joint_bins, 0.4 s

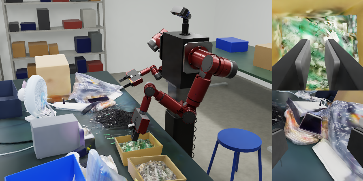R joints 52 -92 78 115 -51 -15 -153, 286 -440 136, 92 -2 -39, 10 -95 29, 78. L joints -107 -97 115 -106 5 108 -18, 473 352 97, 30 -3 -95, -10 -100 0, 17. Camera 945 1676 884, -32 -88 -34, -94 34 0

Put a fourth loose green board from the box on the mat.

128 128 128 128 128 128 128 254 130 135 111 110 108 187 137 56
